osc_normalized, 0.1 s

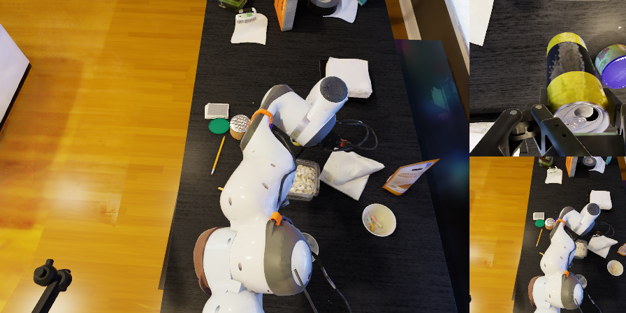R 803 73 223, 31 8 -95, -17 99 2, 57. Camera 170 128 1137, 43 13 -89, 29 -96 0

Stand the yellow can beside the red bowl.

[-0.001, -0.002, -0.004, -0.004, -0.001, -0.003, -0.29]
